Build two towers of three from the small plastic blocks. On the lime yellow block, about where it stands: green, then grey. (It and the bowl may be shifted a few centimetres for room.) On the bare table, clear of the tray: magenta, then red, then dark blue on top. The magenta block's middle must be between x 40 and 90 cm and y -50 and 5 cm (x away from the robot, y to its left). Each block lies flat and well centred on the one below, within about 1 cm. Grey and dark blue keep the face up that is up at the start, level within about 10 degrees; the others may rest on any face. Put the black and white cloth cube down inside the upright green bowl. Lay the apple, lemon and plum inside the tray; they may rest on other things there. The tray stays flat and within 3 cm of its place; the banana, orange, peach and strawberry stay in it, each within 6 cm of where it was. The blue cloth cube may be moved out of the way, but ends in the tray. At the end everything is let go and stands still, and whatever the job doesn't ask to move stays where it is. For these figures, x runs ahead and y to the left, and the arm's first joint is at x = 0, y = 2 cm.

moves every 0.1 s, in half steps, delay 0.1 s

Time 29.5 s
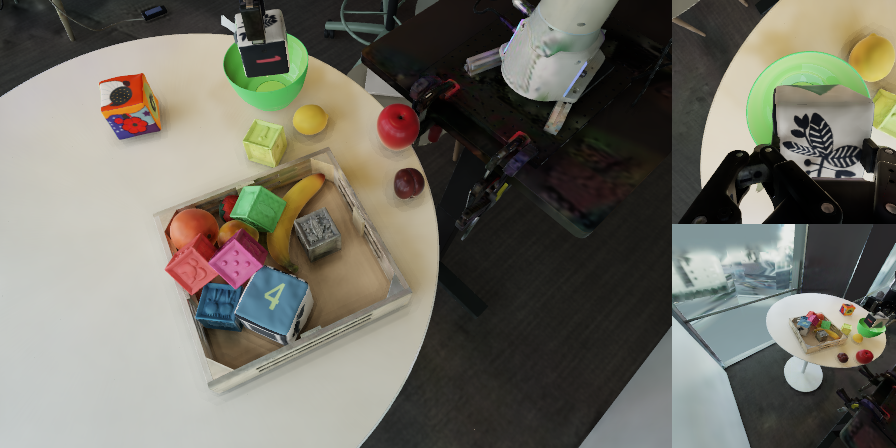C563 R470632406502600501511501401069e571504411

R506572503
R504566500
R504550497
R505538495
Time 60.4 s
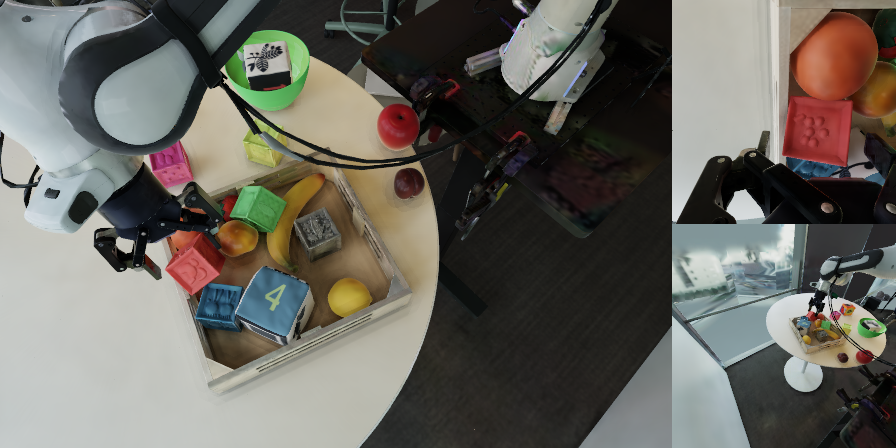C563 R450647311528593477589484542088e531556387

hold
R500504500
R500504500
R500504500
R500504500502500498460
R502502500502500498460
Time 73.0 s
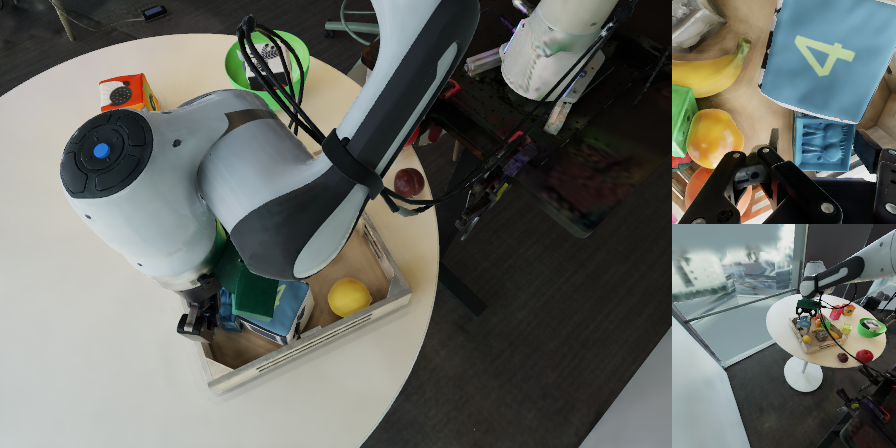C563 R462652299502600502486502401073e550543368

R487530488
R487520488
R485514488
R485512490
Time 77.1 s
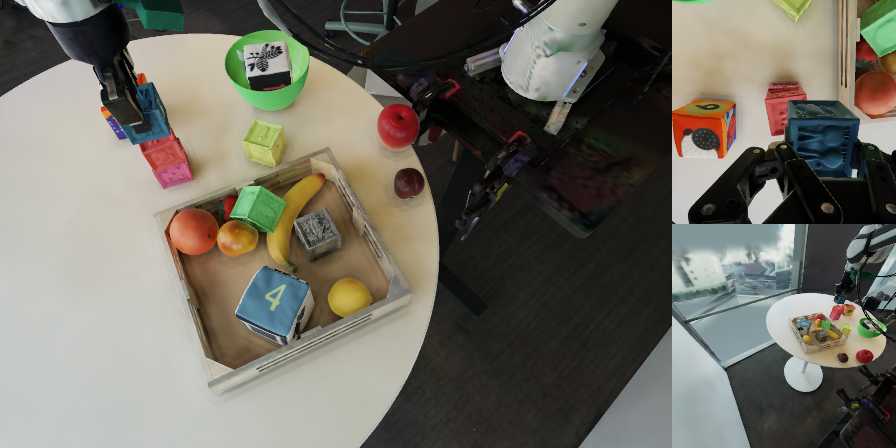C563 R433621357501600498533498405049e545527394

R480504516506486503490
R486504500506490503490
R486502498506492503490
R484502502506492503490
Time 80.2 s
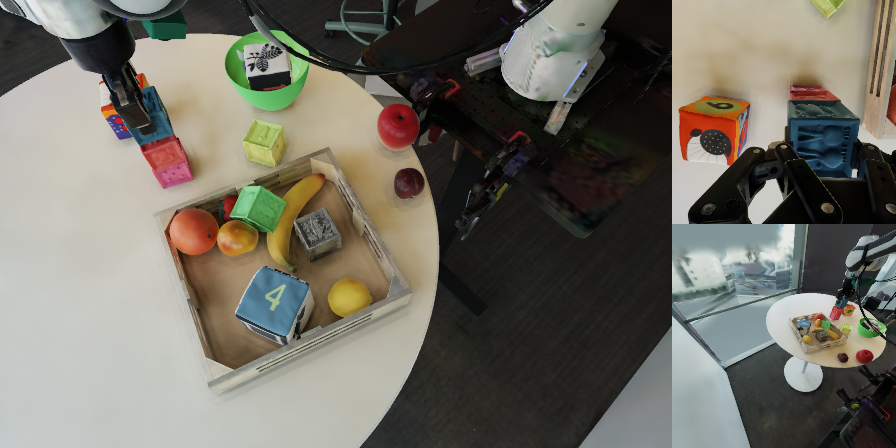C563 R430629362501600501538501408049e541531395

R503504494
R505502495
R505498495
R504494497
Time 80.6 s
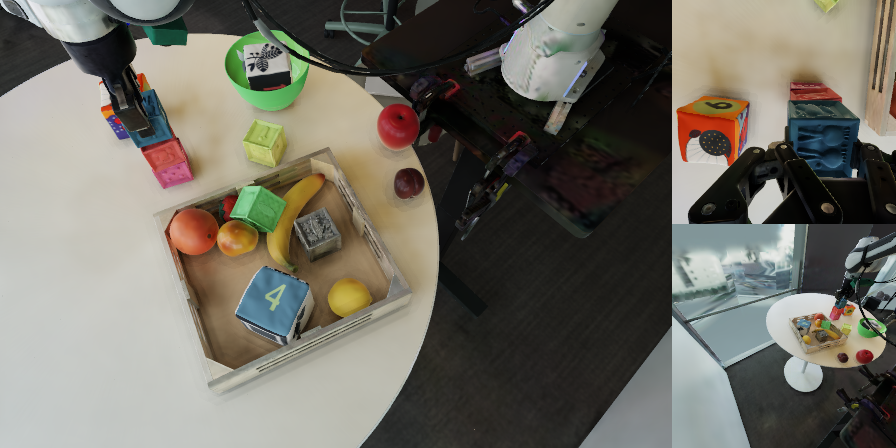C563 R430631361499600501536501407049e541531394

R504494499
R504494502
R504496502
R502498502
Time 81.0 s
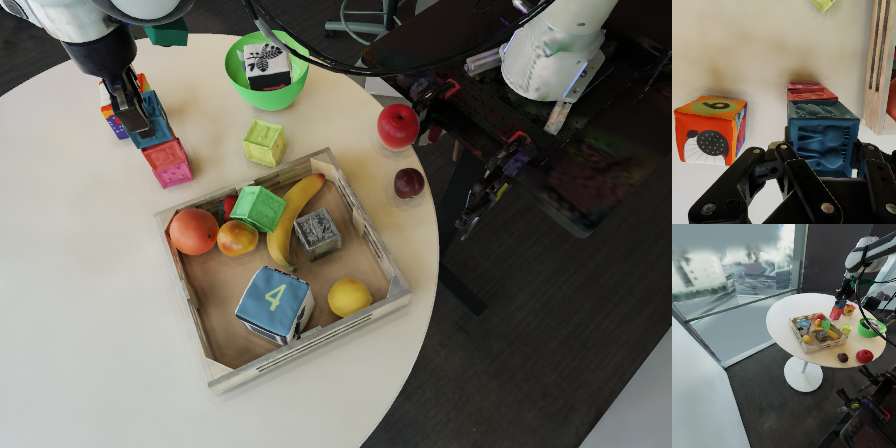C563 R430630361499600500536501407049e542530394

hold
hold
hold
R500500502500498500540
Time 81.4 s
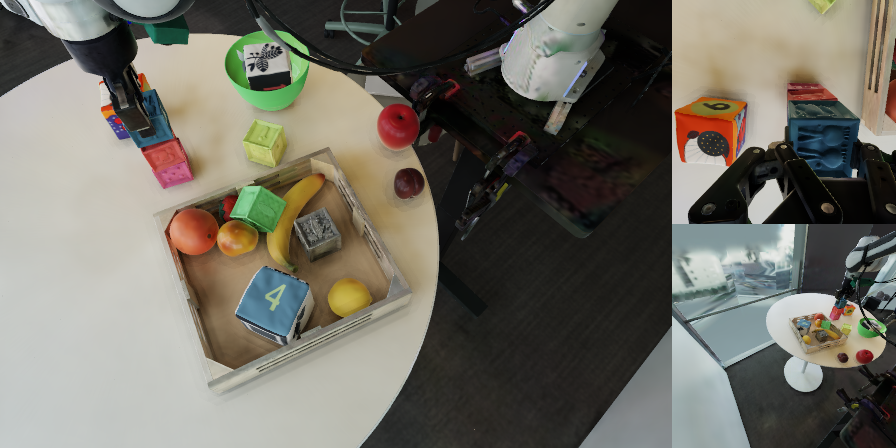C563 R430630361499600500536500407049e542530395

R500498502500498500540
R498496502500498500540
R498494502500498500531
R500474502500498500521
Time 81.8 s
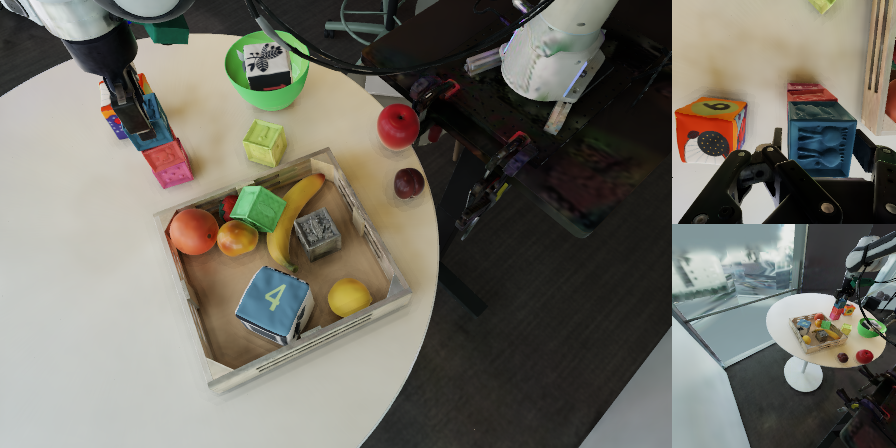C563 R430630361499600500536500407072e542530395

R500454502500498500512
R520436501
R542424499
R597450494
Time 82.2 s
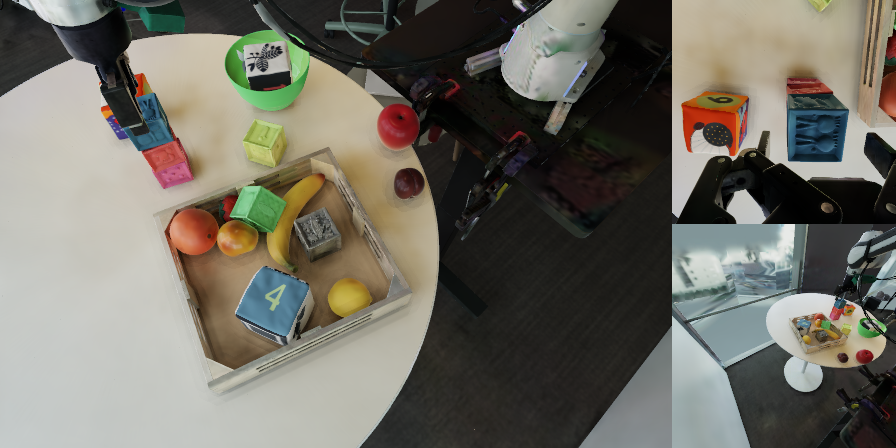C563 R430624360498600499536500407088e544527395

R646480492503498494500
R681510490505500495500
R696528492
R700534495504498500500
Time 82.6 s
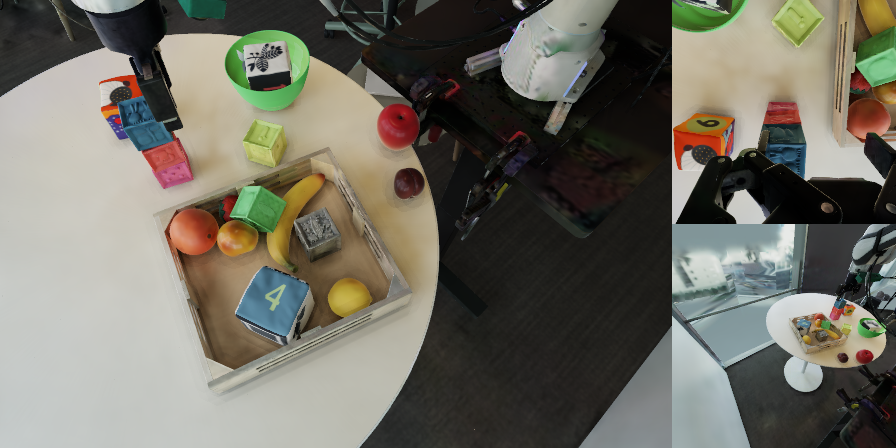C563 R447620357500600499537499407088e555517397

R699536501
R697534503504496502493
R693534500503496504493
R688534497503496504492
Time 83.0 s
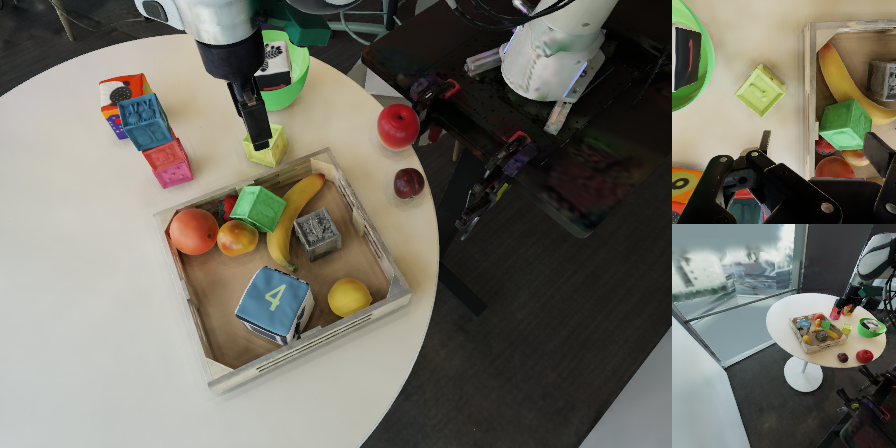C563 R475627354502600499537498407084e570506400

R684536495503496504500
R678538494503498504500
R674540494503498506500
R666542493503496506500
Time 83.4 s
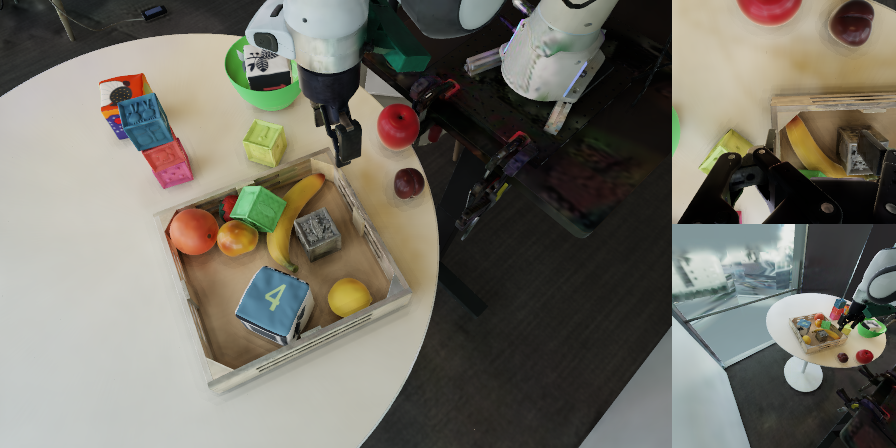C563 R503635352503600499538498408078e584501405

R658544492503496506500
R624536491501496506500
R594526494501498506500
R547510494
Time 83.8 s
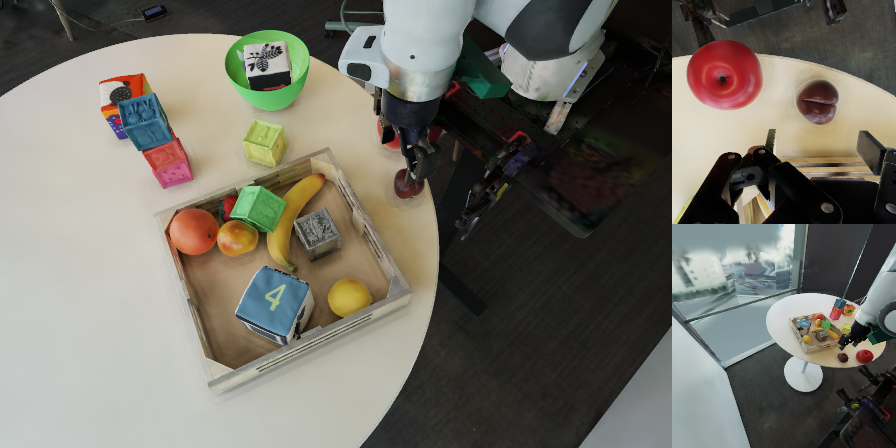C563 R527643351502600501539500408078e592498408

R515498494
R495490491
R489488489
R489488489
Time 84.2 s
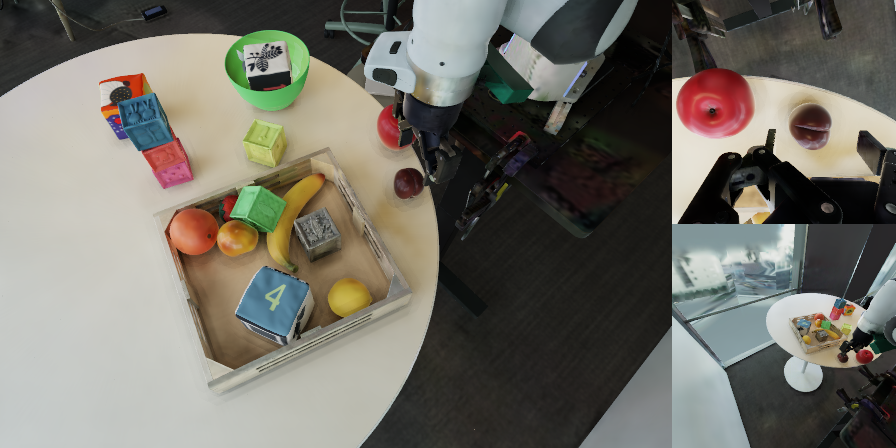C563 R533645352501600501539500408078e594498409

R489488489
R491490489
R491492491
R493496493
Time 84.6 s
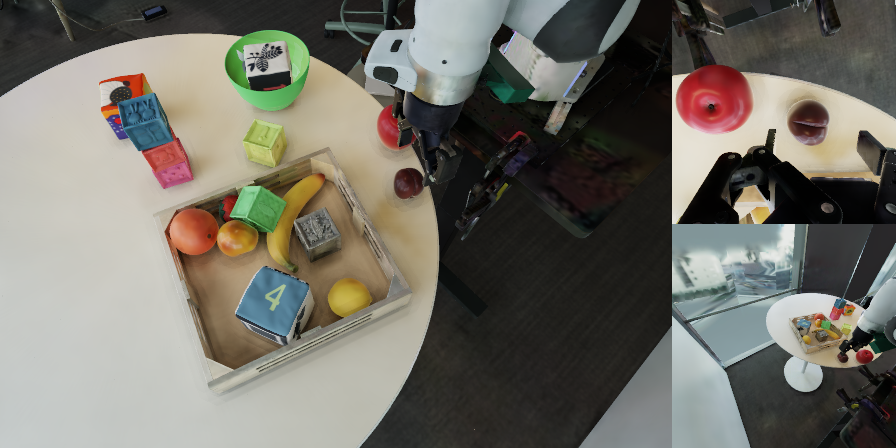C563 R532644351500600500539500408078e595498409

R494498497
hold
R498502504
R500504504
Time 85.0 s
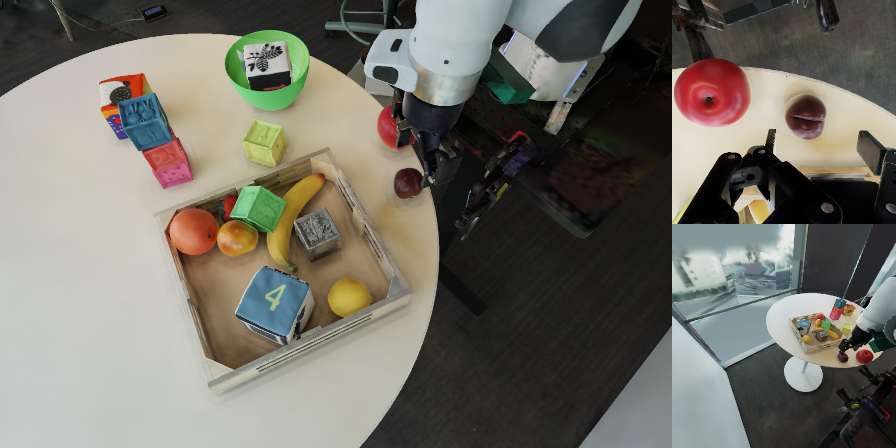C563 R531643350499600500540500408078e595498409

R502504502
R502504502
hold
hold
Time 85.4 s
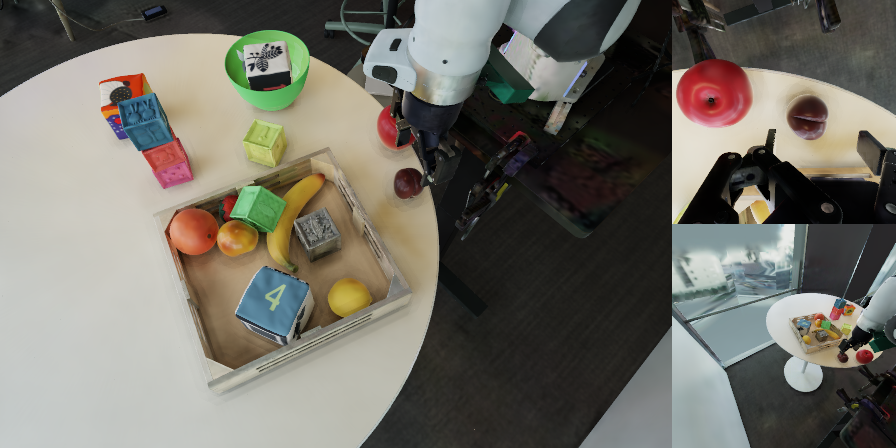C563 R531643350499600500539501408078e595498409

hold
hold
hold
hold
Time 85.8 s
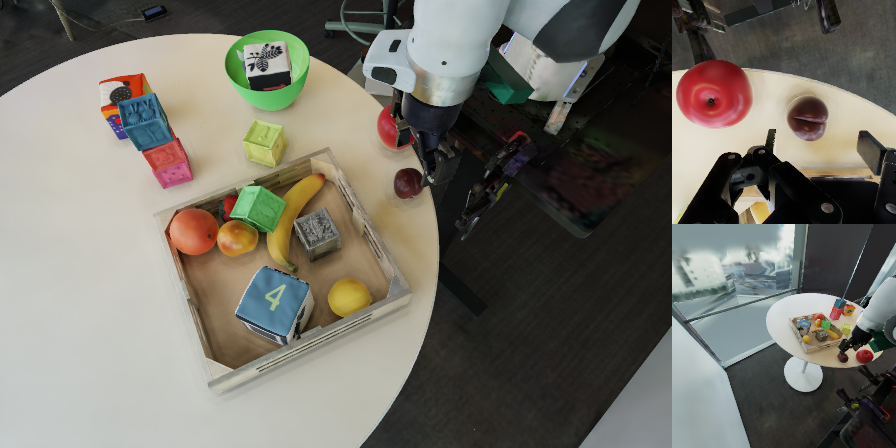C563 R531644350500600501539501408078e595498409

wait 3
R500520500
R498540500
R498560500
R494574497
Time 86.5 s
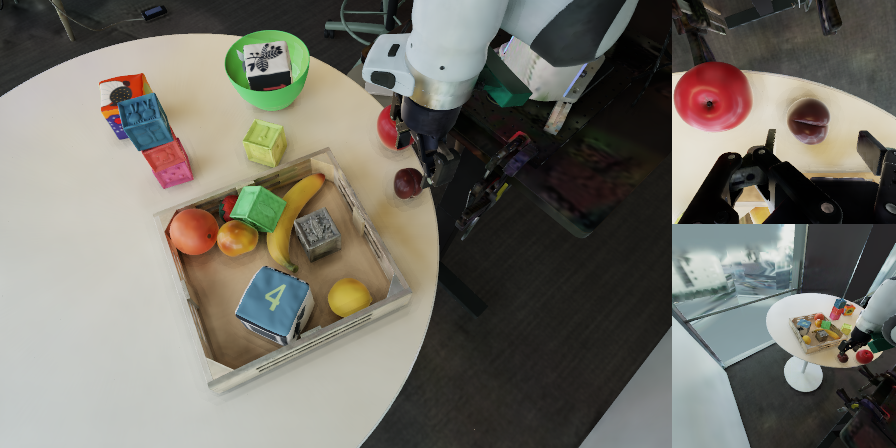C563 R531646351501600501540501408078e593498407

R494572497
R494562497
R495548495
R493538495
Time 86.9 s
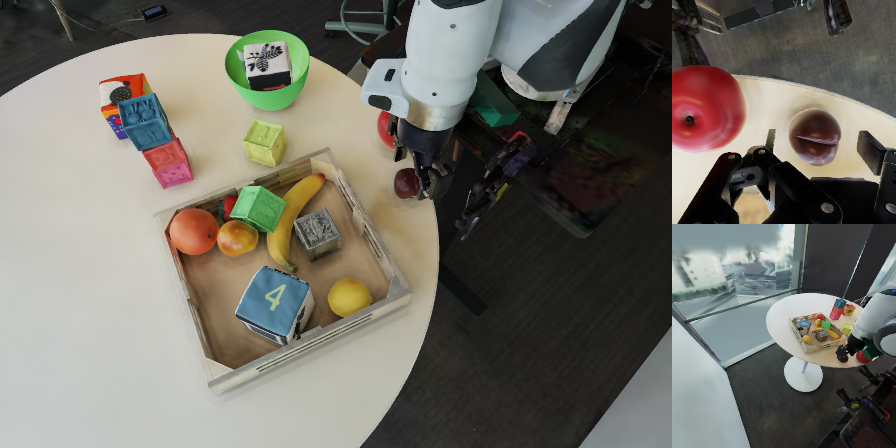C563 R532655351501600502540501408078e586501401

R493524495
R493514495
R493506495
R493500495
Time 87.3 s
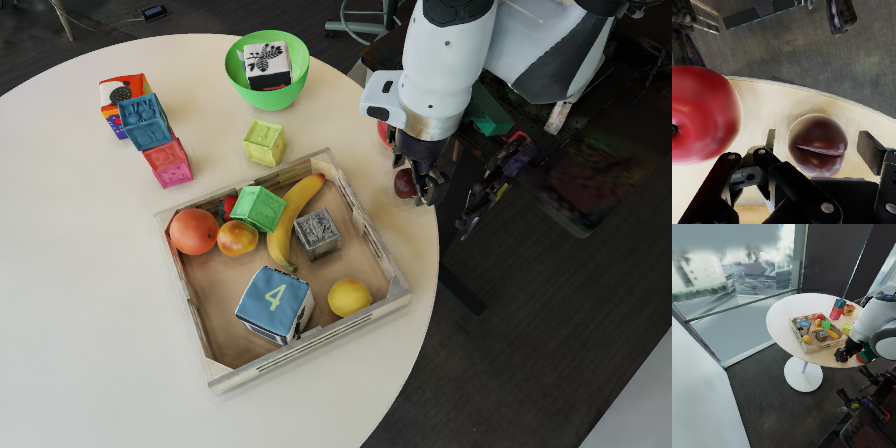C563 R532659351501600502540501408078e582502398

R494500497
hold
hold
R501500504
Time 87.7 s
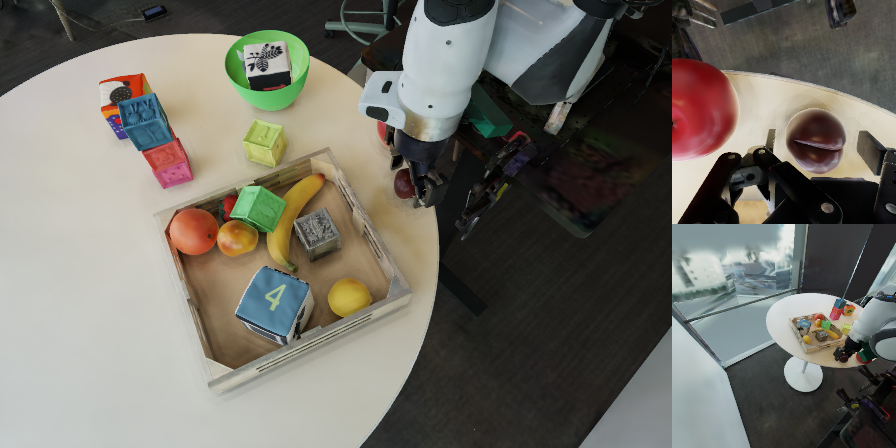C563 R531659350500600501540501408078e582502398

R501500504
R501500504
R501500504
R503500504
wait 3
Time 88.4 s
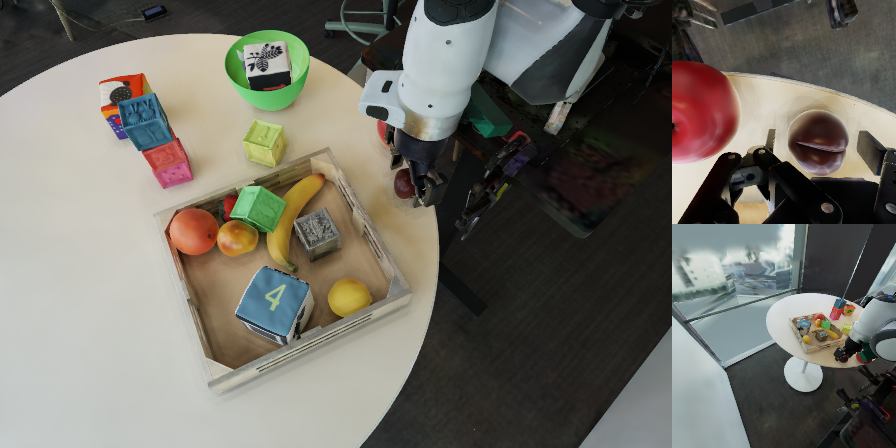C563 R531660351500600501540501408078e582502398

hold
hold
R500496498500500500460
R500496498500500500460
R500494498500500500460
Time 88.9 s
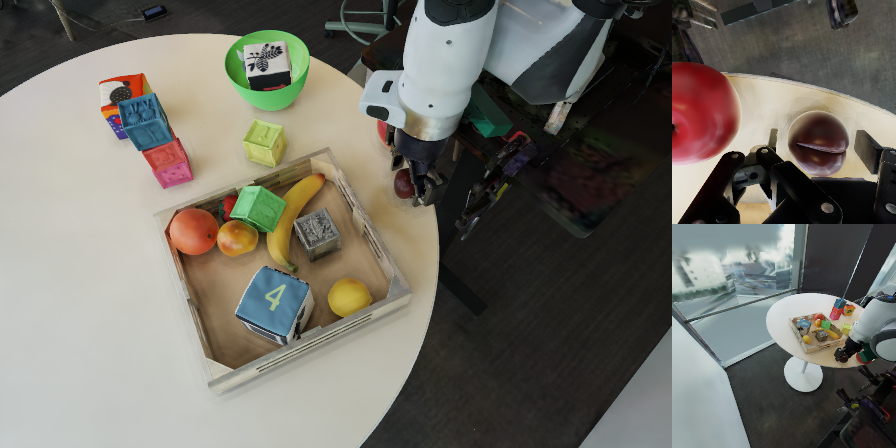C563 R531660351500600501540501408069e582502398

R500494498500500500460
R500492498500500500460
R500490498500500500460
R500470498500500500460
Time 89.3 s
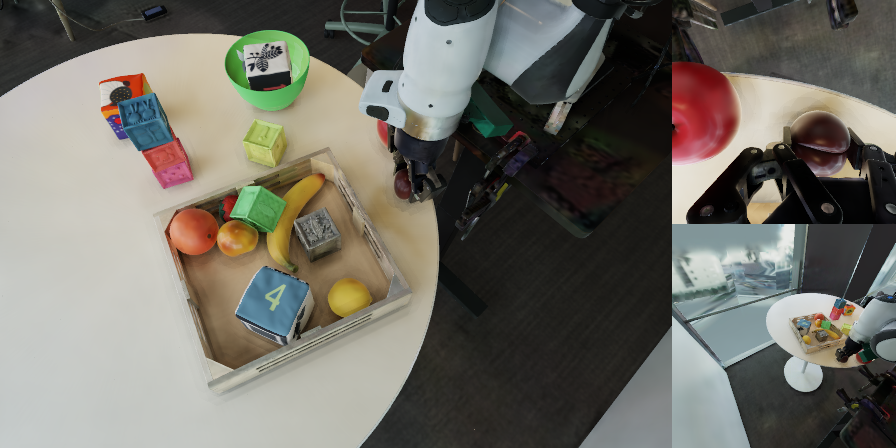C563 R531660351500600501540501408052e582502398

R500450498500500500460
R485424490
R472404480
R433398455500506498490
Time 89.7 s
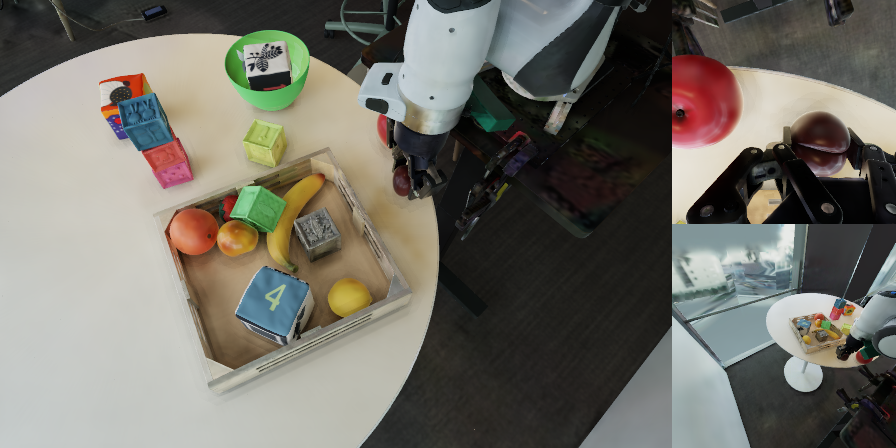C563 R529654350499600500539501408052e585501400

R400402433500510498490
R374418416500516496490
R360434408503520494490
R353454403503522494490
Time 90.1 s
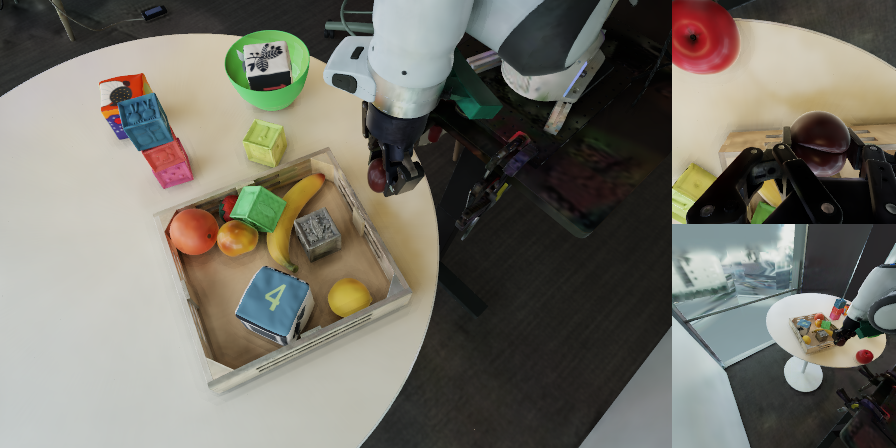C563 R516639341497600499535500406052e587500403

R347470398505524493490
R344486394505526493490
R341494389505526493490
R337508387505526493490
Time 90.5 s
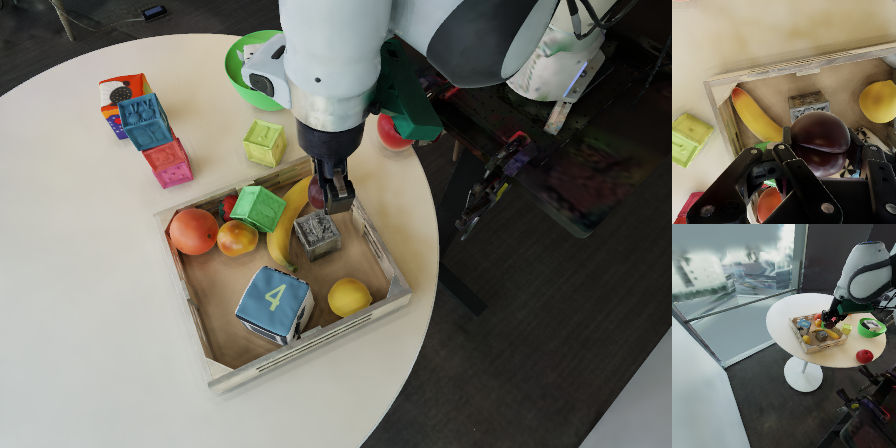C563 R495630328497600498523499403052e577505396

R337516387505524493490
R341544387505524493490
R345568388503522492490
R377602406503518492490
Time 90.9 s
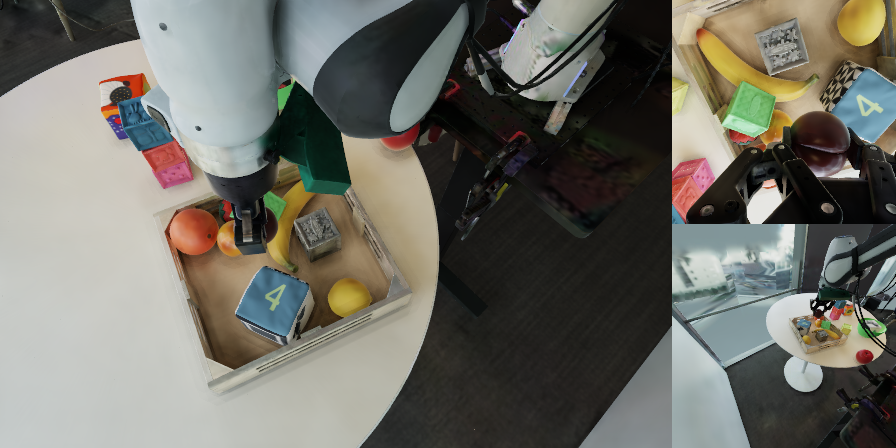C563 R473629314497600499510500401052e562517384

R407628424503514492490
R446628449501510492490
R472616464501506492490
R487588474499504494490
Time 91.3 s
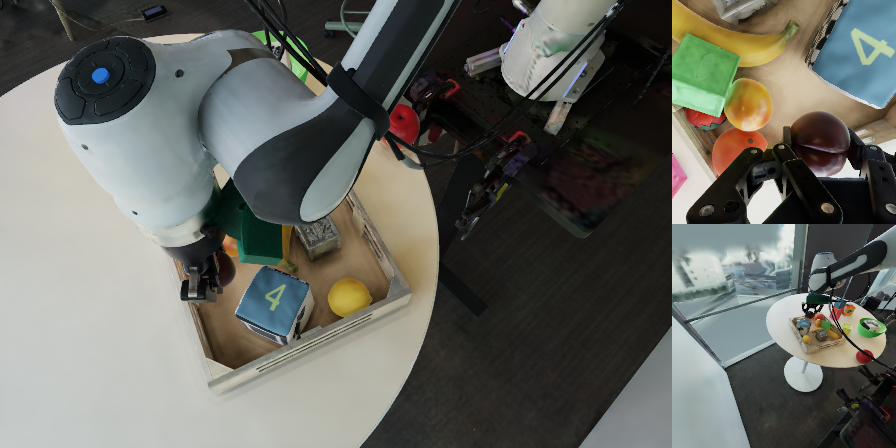C563 R460645306498600501504501400052e550534375

R491566477
R495548479
R496538481
R498528482
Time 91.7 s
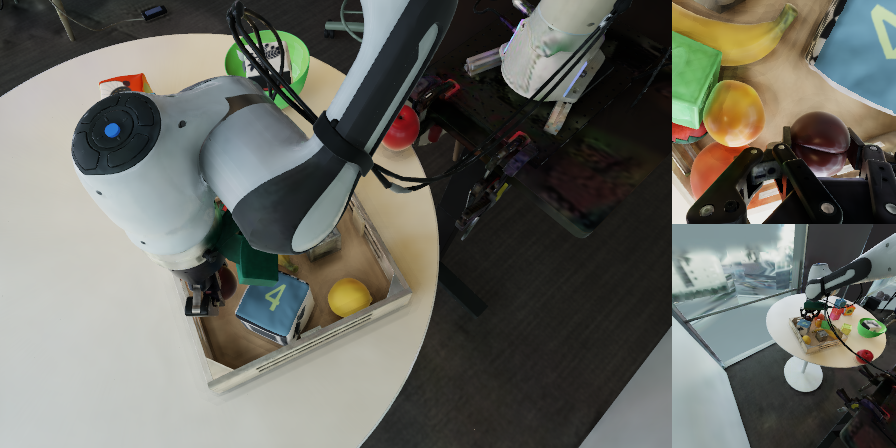C563 R459654305499600502503502400052e547541372

R500522482
R500518484
R502516484
R502516484
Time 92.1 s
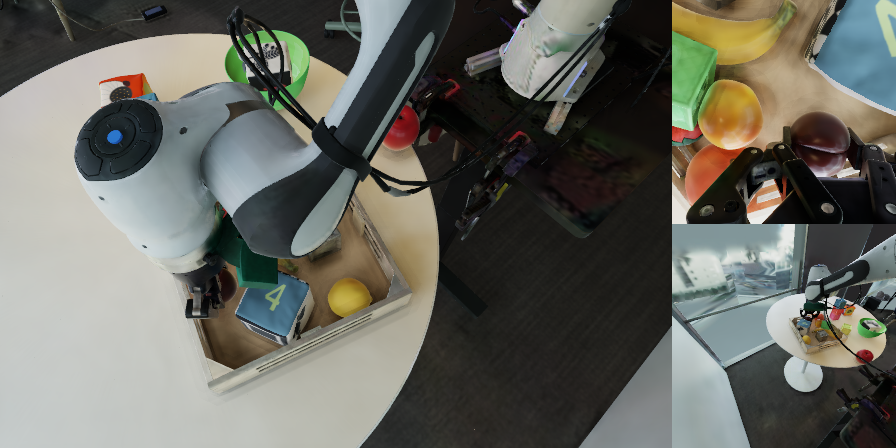C563 R458655305499600502503502400052e547542372

R502516484
R502514484
R503510488
R503506492
R502500496
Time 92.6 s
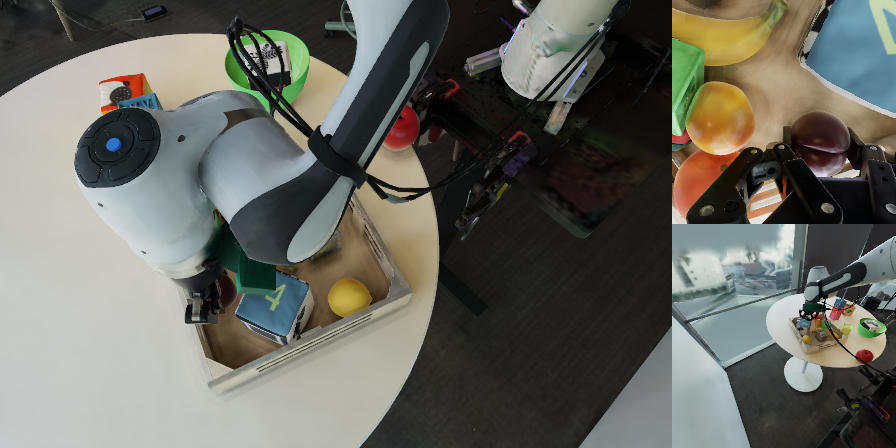C563 R458657303500600501502501400052e546544371

hold
R502496502
R504496502
R503498504
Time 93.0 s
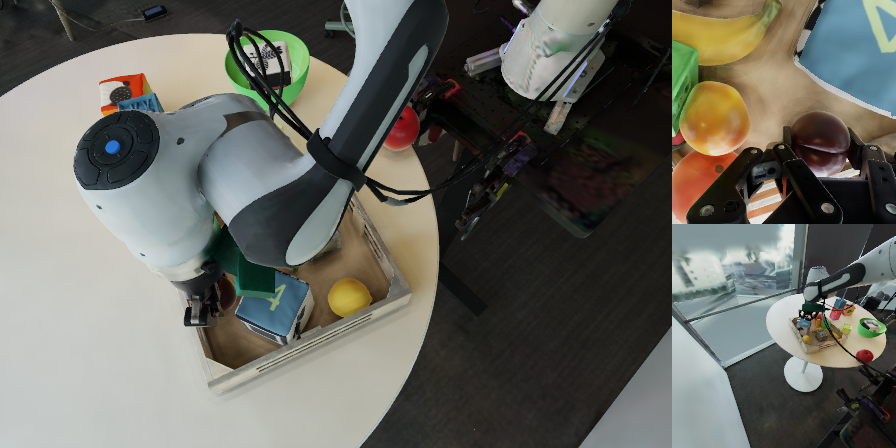C563 R458657302500600500502500400052e546544371

R503498504
R503498504
R503498504
R503498504
R503498504
R502498502
hold
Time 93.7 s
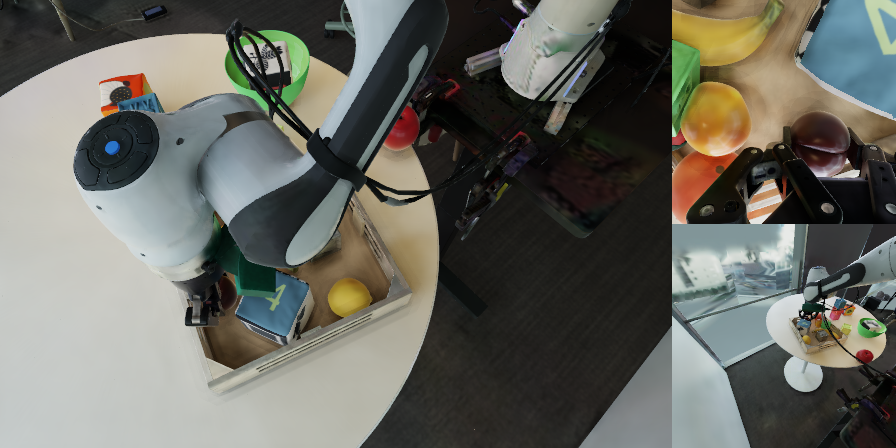C563 R458658303500600500502500400052e546544371

hold
R502496502500500500520
R502494502500500500520
R502494502500500500520
R502492502500500500512
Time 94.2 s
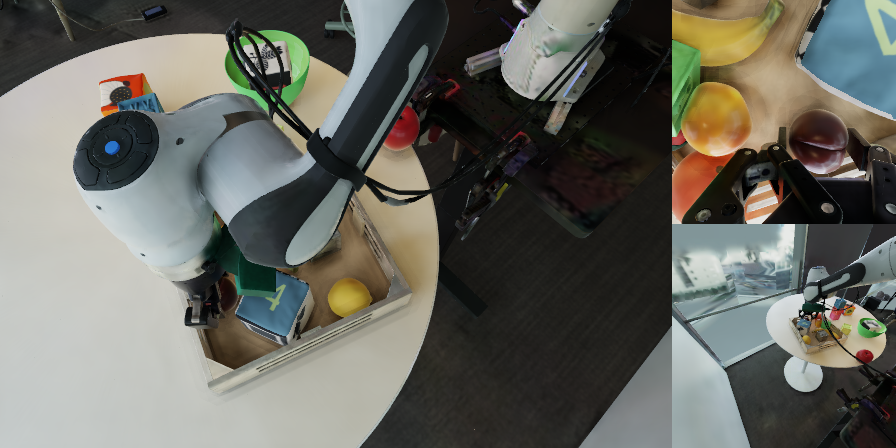C563 R458657303500600500502500400064e546544371

R502472502
R502452502
R505418511
R510390517502502502500
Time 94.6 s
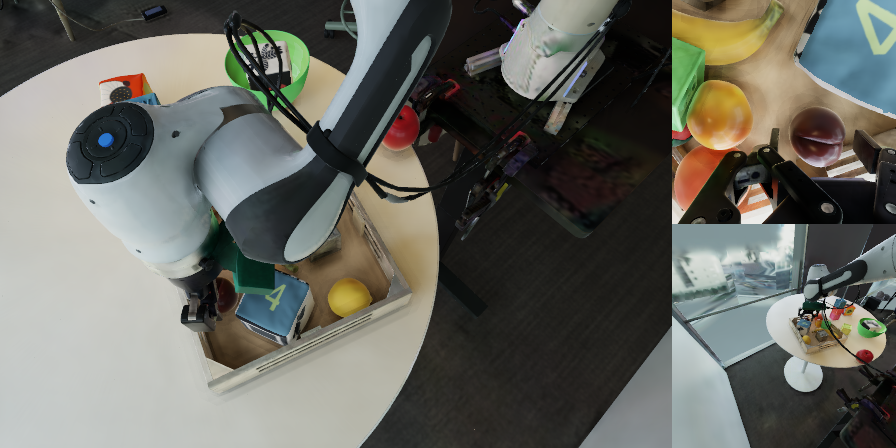C563 R458654303500600500502500400072e547542372

R532392565510520517505
R557406610518536531505
R584440650525550545506
R604464666526556554500
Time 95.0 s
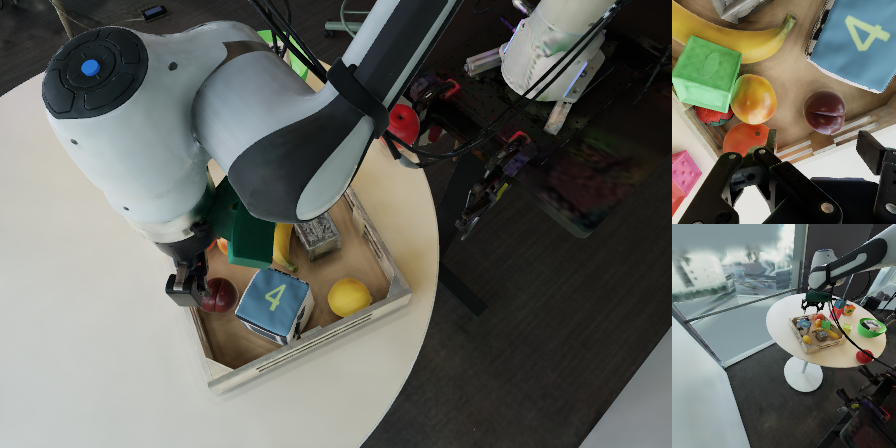C563 R459639310492600505493505400077e554531375

R605486644517546544500
R600502621508532533500
R569504575501518520500
R539500541498508514500
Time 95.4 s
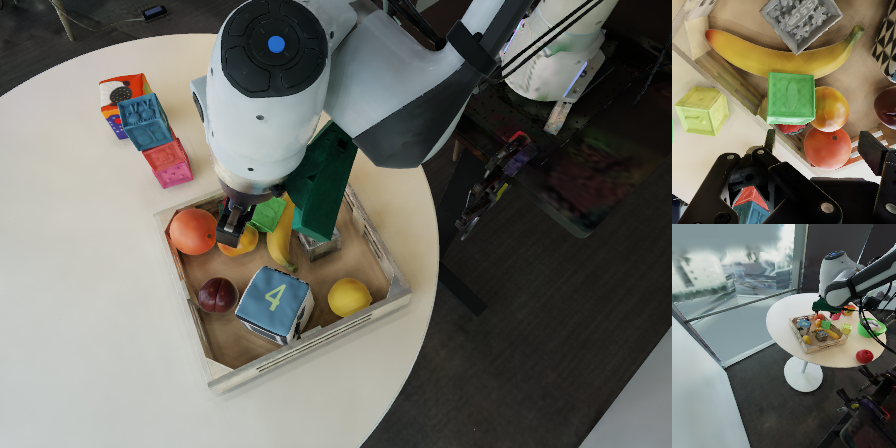C563 R470636329475595521469512406079e569516379

R518496514497504510500
R506494501495500507500
R500496496497500508500
R499496494497500508500
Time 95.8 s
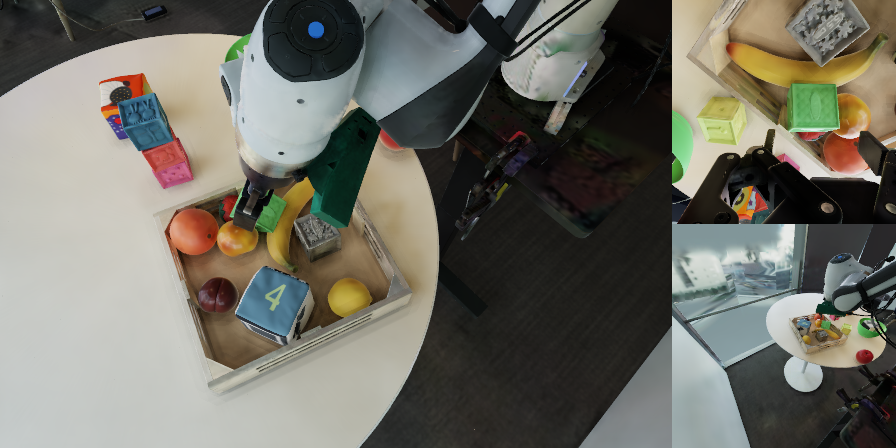C563 R474636333474594521466512407079e572513382

R500498496497500506500
R502498496
hold
hold
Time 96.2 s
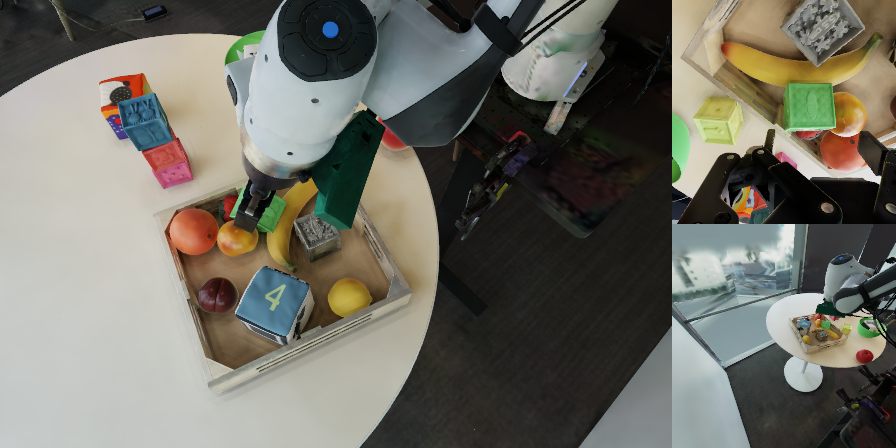C563 R474636333472594520466510406079e573512382

hold
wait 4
R496520501
R494538503
R487556506
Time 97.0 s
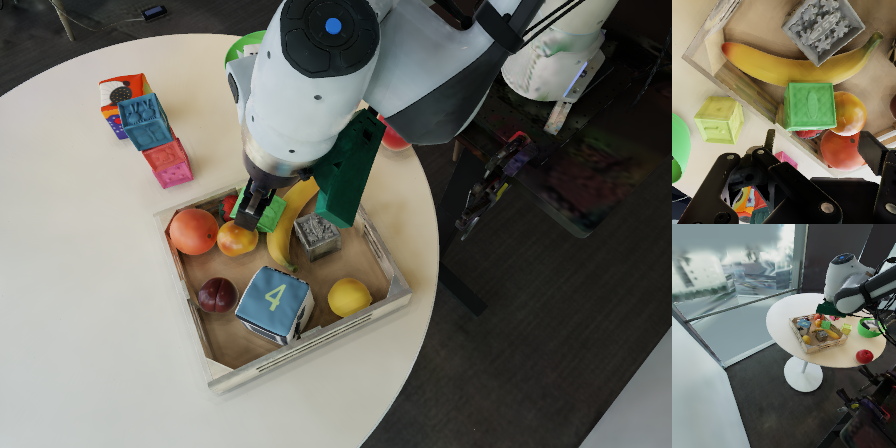C563 R474636333472594519466509406079e573512382

R481570508
R477566507
R475558507
R477548505
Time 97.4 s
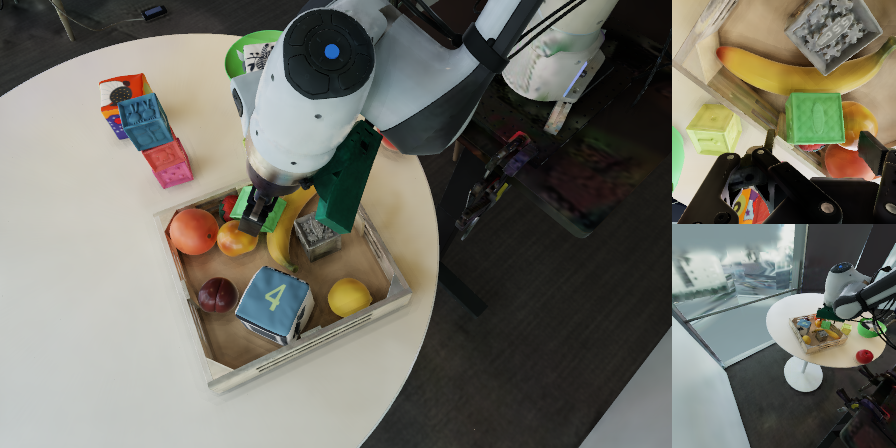C563 R473643334472594519467509406079e571514380

R478540501
R480528498
R482520496
R483514494
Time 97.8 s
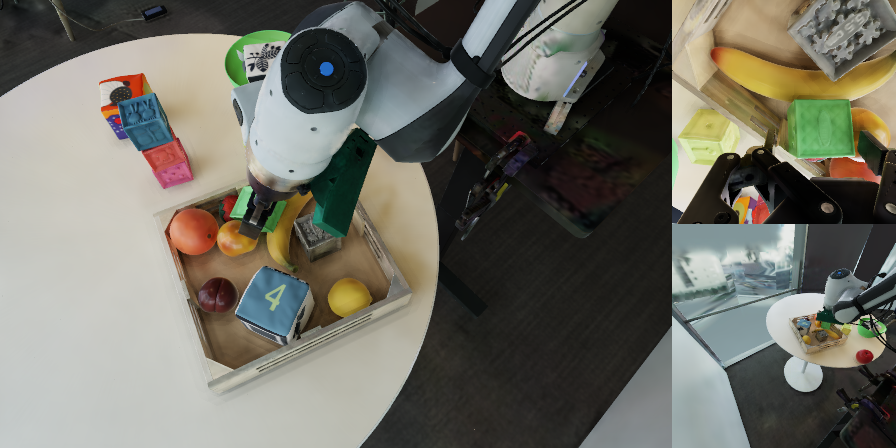C563 R472647336472594520467510406079e569516378

R483510494
R485510494
R489508495
R497508496
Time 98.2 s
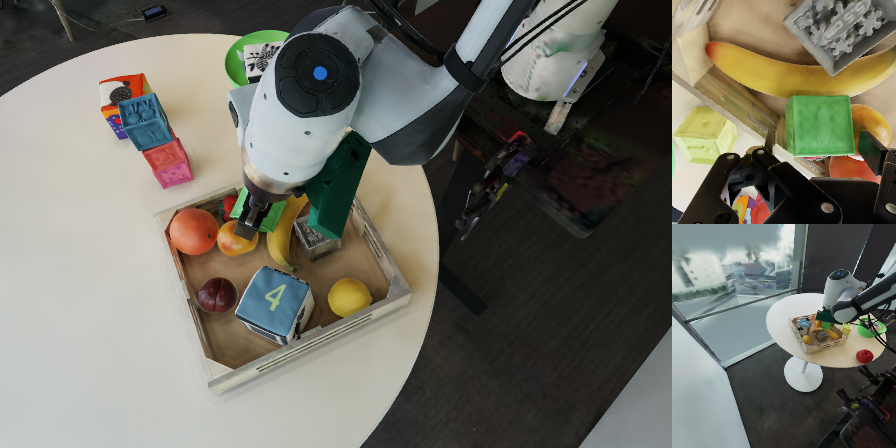C563 R470648336471594520466509406079e568517378

R501504494
R505502495
R506502499
R506502501
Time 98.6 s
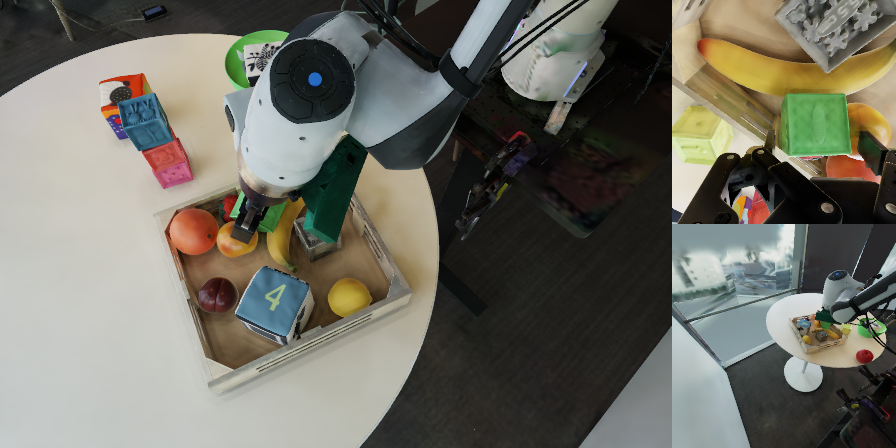C563 R470649335471594520466509406079e567518377

R506500503
R504500502
R504500502
R503500504
R503500504
R503500504
R504500502
R504498502502500500460
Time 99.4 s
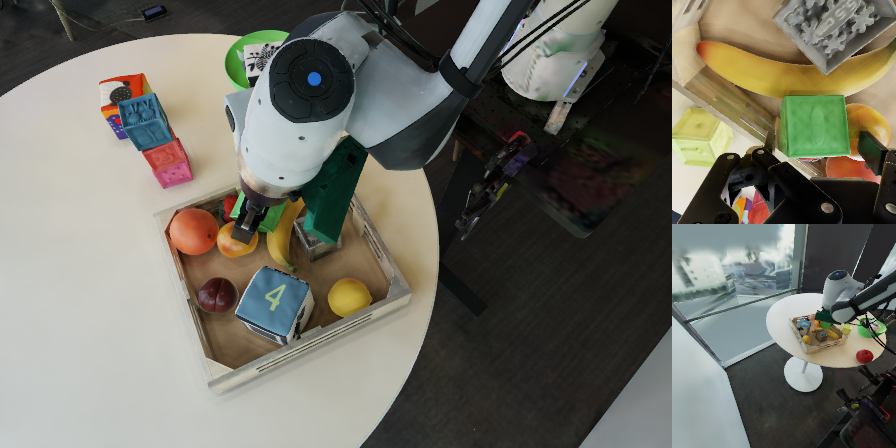C563 R470649335471594519466509406079e567518377

R504498502502500500460
R505498505502500500460
R505502505502500498460
R505502507502500498460
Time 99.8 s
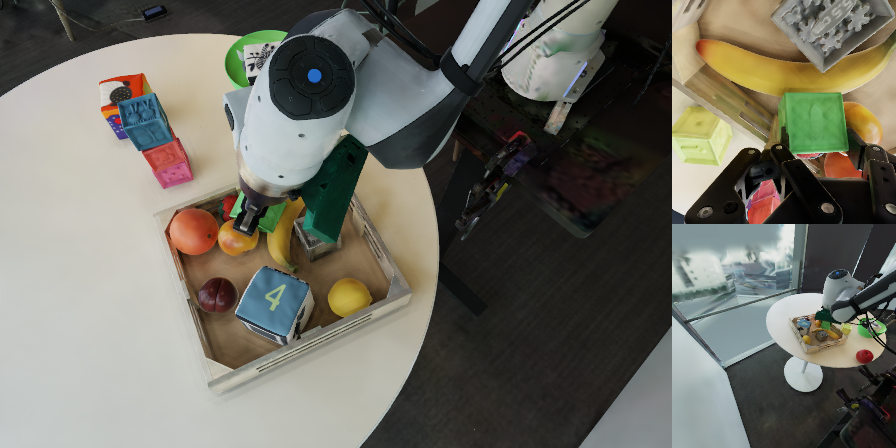C563 R470648334471594519466509406051e567518377

R505502505502500500460
R510482503502500500460
R516464504502500500460
R521430511500500496490
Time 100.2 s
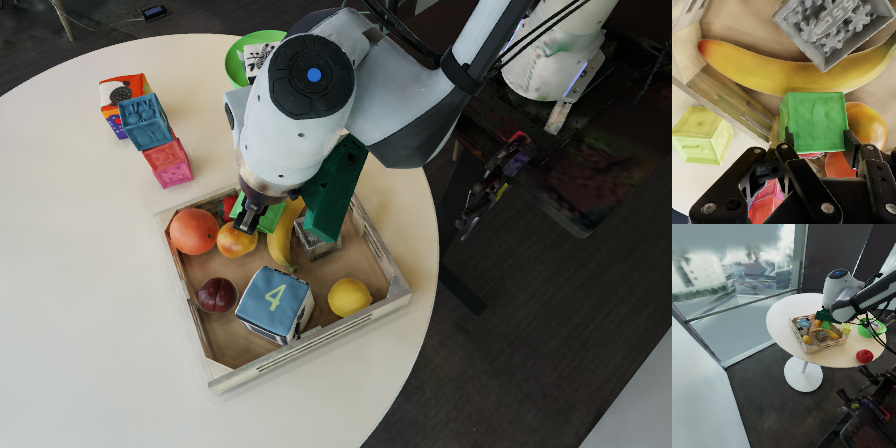C563 R470648335471594519466509407048e568517378

R524396515497500494490
R512380548479500471490
R502378581462500449490
R482402609448502433490
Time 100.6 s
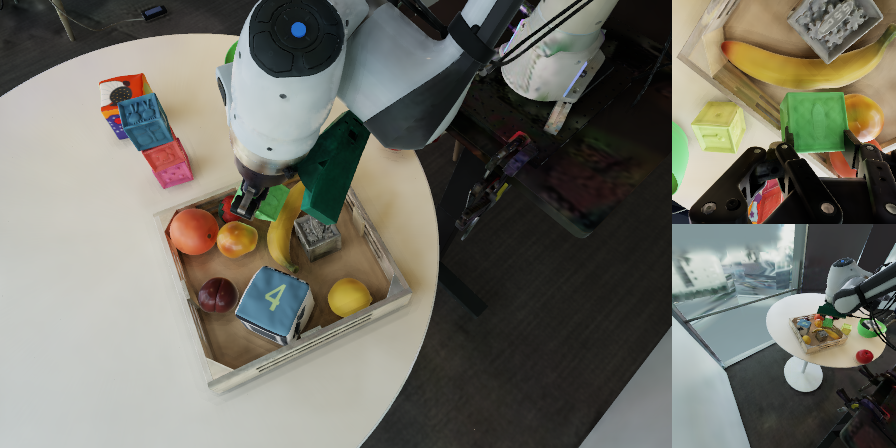C563 R472638337480597517464509407048e569513383

R464422623443502426490
R457454618443500426490
R451482605442500428490
R450510574457498444490
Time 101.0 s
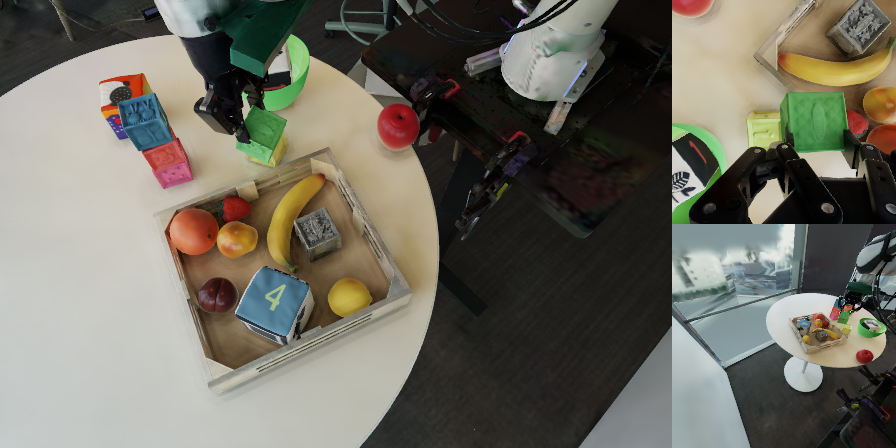C563 R471627358520597488462497408047e563511397

R449530552469498460490
R459532519485496478490
R470522494493496489490
R478504483
